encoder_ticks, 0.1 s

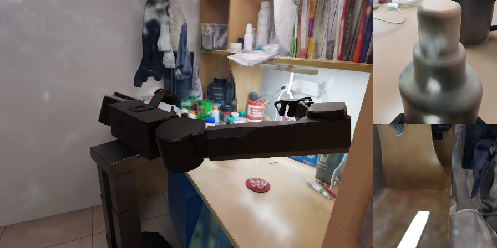R joints -104 49 110 -66 85 -48 6, 695 -208 290, 45 89 -4, -89 45 -2, 90. L joints 69 -63 -95 90 62 -33 17, 560 204 48, 39 -90 -21, -92 -39 -2, 45. Torso joints 160. Base. Camera -250 -631 540, 62 70 -34, 75 -66 0
869,2609,3296,1299,3019,1497,2119,90,2839,1333,965,3076,2752,1673,2239,45,160,0,0,2048

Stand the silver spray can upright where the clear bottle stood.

869,2609,3296,1299,3019,1497,2119,91,2835,1337,965,3069,2748,1681,2251,0,160,0,0,2048
